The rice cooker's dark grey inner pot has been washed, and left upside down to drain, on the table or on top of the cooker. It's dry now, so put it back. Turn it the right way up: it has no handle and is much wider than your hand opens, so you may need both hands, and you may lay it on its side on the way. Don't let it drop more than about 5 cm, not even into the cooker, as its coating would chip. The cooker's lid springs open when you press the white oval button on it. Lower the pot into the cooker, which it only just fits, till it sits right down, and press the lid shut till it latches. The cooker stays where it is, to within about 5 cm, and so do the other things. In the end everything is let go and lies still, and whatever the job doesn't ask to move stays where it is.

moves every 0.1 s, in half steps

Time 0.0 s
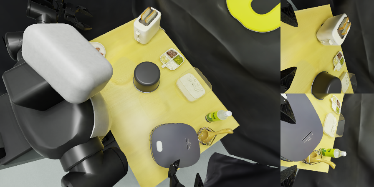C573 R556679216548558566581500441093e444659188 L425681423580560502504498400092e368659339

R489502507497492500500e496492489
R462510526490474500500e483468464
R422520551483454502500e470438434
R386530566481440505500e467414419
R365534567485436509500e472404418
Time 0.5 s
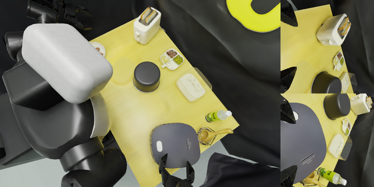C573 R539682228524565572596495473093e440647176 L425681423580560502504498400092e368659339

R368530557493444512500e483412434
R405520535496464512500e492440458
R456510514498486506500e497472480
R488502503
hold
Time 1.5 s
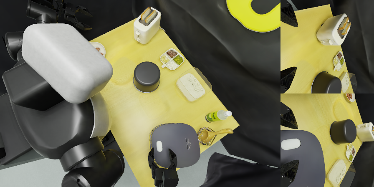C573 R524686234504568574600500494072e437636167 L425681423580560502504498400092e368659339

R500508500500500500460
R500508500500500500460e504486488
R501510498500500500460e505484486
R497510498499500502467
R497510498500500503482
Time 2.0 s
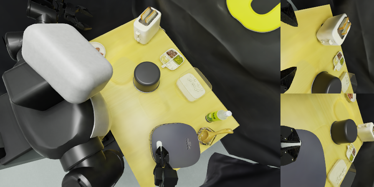C573 R524688234504568574600500494002e438634166 L425681423580560502504498400092e368659339

R498510499
R500510500
R500510500
R501506498
R501506498e502488491
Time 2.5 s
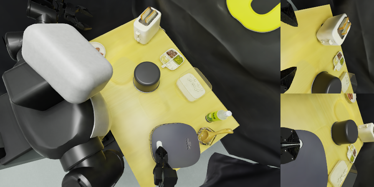C573 R524689234504567574600501494000e439634166 L425681423580560502504498400092e368659339

R502508501e502488491
R497510500
R498510499
R500510497
R500508497
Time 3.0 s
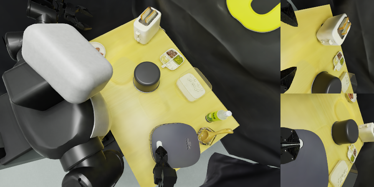C573 R524691234503567574600501495000e439633165 L425681423580560502504498400092e368659339

R498508499
R500510500
R498510499
R500510497
R501508498e502492494
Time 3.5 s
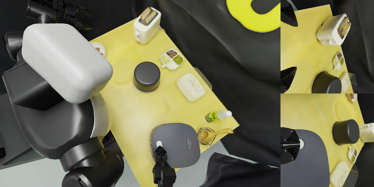C573 R523693234504567574600501494000e439633165 L425681423580560502504498400092e368659339

R501508498e502492494
R498510499
R498510499
R498510499
R501508498
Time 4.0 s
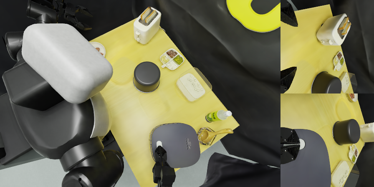C573 R523694234503567574600501495000e440633164 L425681423580560502504498400092e368659339

R501508498
R501510498
R503510500
R503508500
R503508500
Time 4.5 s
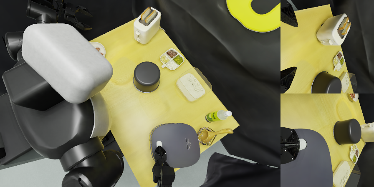C573 R523696234503567574600501494000e440633164 L425681423580560502504498400092e368659339

R503510500
R501510498
R501510498
R501510498
R501514498
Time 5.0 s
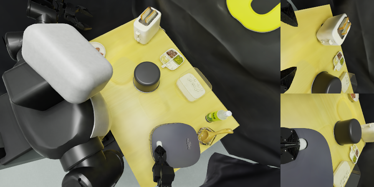C573 R523698234503567574600501495000e440634164 L425681423580560502504498400092e368659339

R501514498
R500514497
R500500500500500500500
hold
hold
hold
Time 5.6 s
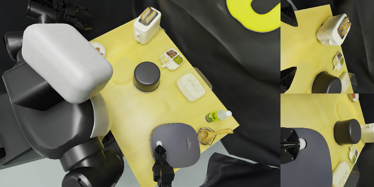C573 R523697235503567574600500495000e439633165 L425681423580560502504498400092e368659339

R487466497
R472428496
R439418494
R419424490
R419430488498500499540e414404520
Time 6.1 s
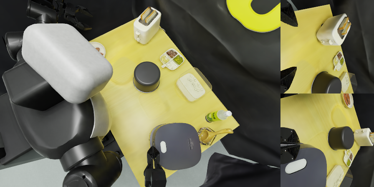C573 R513682235503566575600501496000e428625167 L425681423580560502504498400092e368659339

R427434489498500499540e427390519
R456466489496502502540
R486492492496502502540
R500500497500500500540
R500500497500500500540
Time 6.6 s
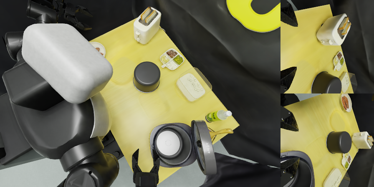C573 R504674233503567574600500496068e419612169 L425681423580560502504498400092e368659339

R500500497500500500531
R500500500500502500518
R501502498500502500508
hold
hold
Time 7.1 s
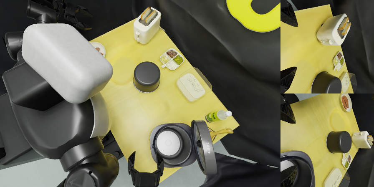C573 R504674233504567574600500495093e419612170 L425681423580560502504498400092e368659339

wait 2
R500502503e503504500
R505506509503502502500e506516499
R510512520508502503500e510534500
R516518532513504503500e516550502
R520522546516504505500e521564506
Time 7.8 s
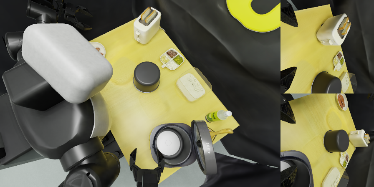C573 R506677237504563578600503492093e421619170 L425681423580560502504498400092e368659339

R524528561519504507500e530578510
R526528578524502508500e539590515
R525530592525500510500e547596521
R522528608524494511500e556600528
R519524626523490513500e569602535
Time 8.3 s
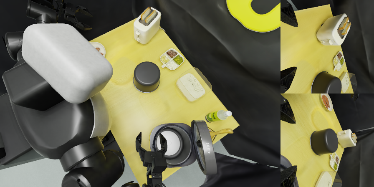C573 R511686258499547588599514494093e432641176 L425681423580560502504498400092e368659339

R514518639521486512500e578600543
R506514649520482510500e586594549
R497510654515476509500e597588555
R487506654509472507500e606578562
R479502651505470504500e611566566
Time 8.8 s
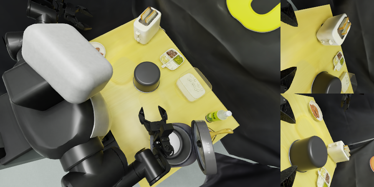C573 R510691294478536591596524513093e454662188 L425681423580560502504498400092e368659339

R473502643498468499500e616554569
R467504631491466495500e620540570
R466508616487466490500e622526571
R473516598484468485500e619512569
R479526577478470483500e614500568
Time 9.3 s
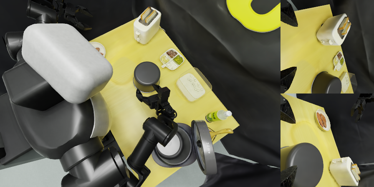C573 R503694321459545579591523534093e480670204 L425681423580560502504498400092e368659339

R490532558474474478500e611488566
R505536542472478474500e603478559
R520540526472482471500e597472555
R535538514473486469500e588466550
R548536504473490469500e578462543
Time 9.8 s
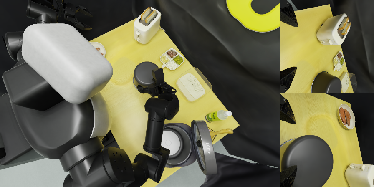C573 R506705330461574555588512546093e505664218 L425681423580560502504498400092e368659339

R555532497475492470500e569462538
R559526492478496473500e558462532
R556520490481498475500e547466524
R551512489484500478500e538472519
R540508491489500484500e527478514
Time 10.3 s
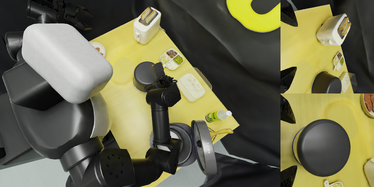C573 R519711328477588541589502547093e517656225 L425681423580560502504498400092e368659339

R525504494495500491500e516486505
R514502495e508494503
R504500498
R504500498
hold
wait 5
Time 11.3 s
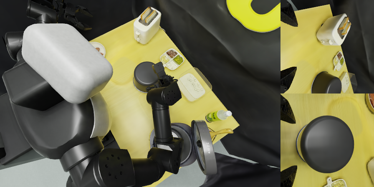C573 R521711328479590539589500546093e519655225 L425681423580560502504498400092e368659339

L506502499e502500501
L524506496500506500500e507502508
L550510491500512500500e513504515
L575514485500518500500e522506524
L596518478499522502500e530508530
L612520470499528502500e535508537
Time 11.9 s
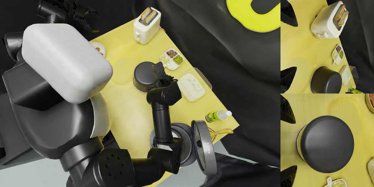C573 R521711328479590539589500546093e519655225 L441685420579561491491497400092e372660343

L626522461500532503500e538506542
L632524450502536504500e543504543
L633522439504538505500e546504545
L631522432507540508500e549500545
L626524423508542509500e550498546
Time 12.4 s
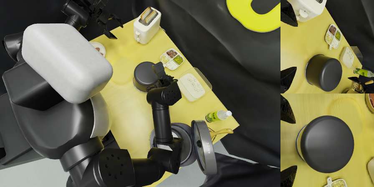C573 R521711328479590539589500546093e519655225 L472690406569566470461499408092e383661354

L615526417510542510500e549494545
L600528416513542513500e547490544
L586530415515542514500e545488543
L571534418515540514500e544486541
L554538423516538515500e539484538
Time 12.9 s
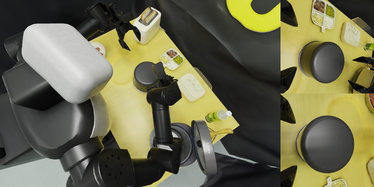C573 R521711328479590539589500546093e519655225 L493697387550575458434502425092e393659363

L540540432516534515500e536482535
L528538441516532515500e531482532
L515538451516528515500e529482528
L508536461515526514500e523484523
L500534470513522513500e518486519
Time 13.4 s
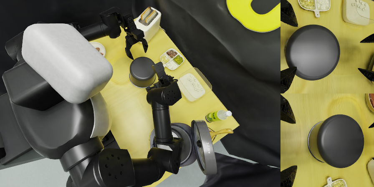C573 R521711328479590539589500546093e519655225 L499707373527587459415501447092e401655370

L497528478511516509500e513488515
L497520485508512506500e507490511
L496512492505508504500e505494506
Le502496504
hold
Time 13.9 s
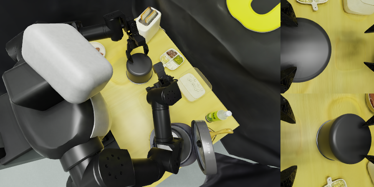C573 R521711328479590539589500546093e519655226 L498711370521590461412500453092e402653373

hold
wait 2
R494500511 L494500511
R488502521500498500500 L485502519502498501500
R481500528500496500500 L481502528
R482500529500496500500 L480504525500496500500e478480516
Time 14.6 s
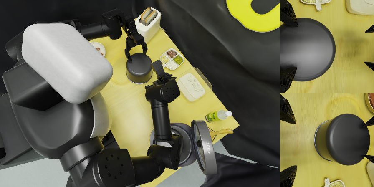C573 R519711331479590539588500547093e519655229 L496711373521590462412501452092e400652374

R482500529 L480502525e478478518
R482502529500496500500 L475506526502496501500
R481502528 L476506524
R487500520 L484502518
R487500520502496501500 L485502519500496500500
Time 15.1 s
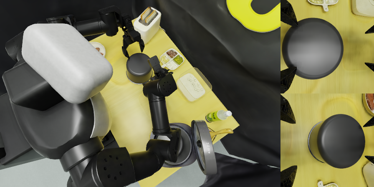C573 R516712336478590538587500549093e518655235 L492712379522590462413501450092e396648376

R486502525 L484504521
R482502529 L479506527e485480513
R480504530500496500500 L479504527500496503500e485480513
R481504528 L476506527
R481502528500496500500 L480504523500496500500
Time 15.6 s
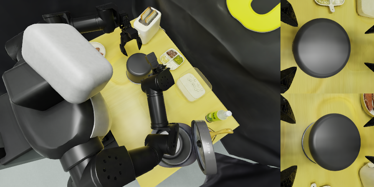C573 R512713342477590537586501551093e516655240 L488712384523590463414500448092e393645378

R482502529 L479504524
R488502521 L484504518
R491512511e504494505 L493514509
R495522506e503498500 L496524505
R498528503 L497532500
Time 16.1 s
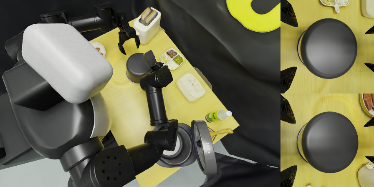C573 R511716346477590538586500552093e516654244 L485715388524590464415501447092e391645378

R496532502 L497534498
R490532503 L498534496
R488532503 L497532498
R489532504 L498532499
R490520503e502498501 L498520499
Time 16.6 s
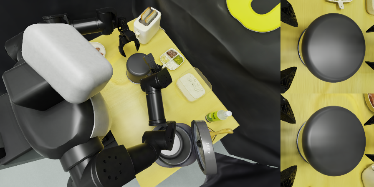C573 R510723347477590537586500552093e514656244 L485723388523590463415500447092e392647377

R492520501e504496501 L501520496
R499522502 L502524497
R498530499 L501532496
R493532499 L502532497
R489532501 L502532497
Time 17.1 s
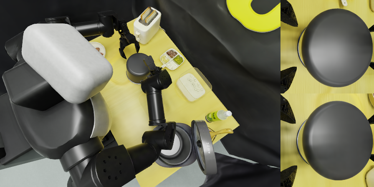C573 R511729347478590537586500552093e513656244 L485729388523590463415501447092e394649376

R489532501 L502530494
R490532503 L501530496
R492522501e503496502 L501522496
R490522503e505496504 L502522497
R499524502 L504526495
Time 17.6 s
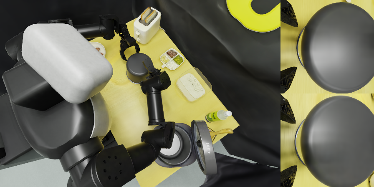C573 R510735347477590538585500552093e513656245 L485735388523590463415501447092e396650374

R497530500 L502530494
R490530503 L501532496
R489532501 L502530497
R490532500 L502532497
R490532503 L502530497
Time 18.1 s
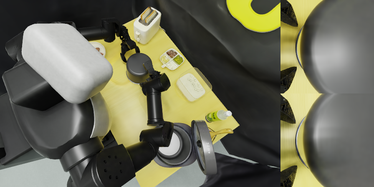C573 R511743347478590537586500552093e511657246 L485743388523590463415501447092e399653373

R490522503e502496507 L501522496
R485510509e506492512 L507510488
R488500519 L513502480
R487498520 L514500478
R483498519 L513500480
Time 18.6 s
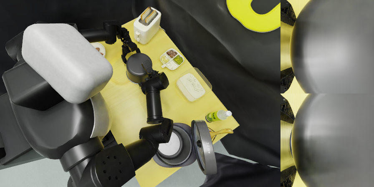C573 R508745350477590537586501552093e511656249 L487745385523590464415501447093e400654372

R487498517502498501493 L510500480499498502493
R484494521502498501493 L512498474500500500493
R484486521502498501493 L511492473498502499494
R481478518504496501494 L508486473497504498495
R480464520504496501495e516488502 L510474475494504498495
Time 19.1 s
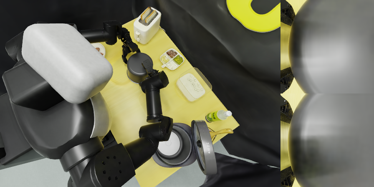C573 R509745349478591535586501551090e511655251 L487744385522591466416500445090e400654372

R480454520506496502500e520484500 L510464475494504498500
R483446525507496501506 L512458479495502496506
R479446524506496502500 L510458477495504496500
R478460526508496503500 L508474476495504496500
R479472524508494503500 L508488476497504498500
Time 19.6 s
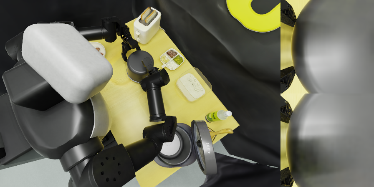C573 R509739349479591535586501551089e514653250 L487737386523591466416500445089e397652373

R477480523508496503500 L507496475497504498500
R477480523508496503500 L507496475495504496500
R476482522505496504500 L507498475494504498500
R477482523505496504500 L507496475494504498500
R477482523506496502500 L508496476496504499500
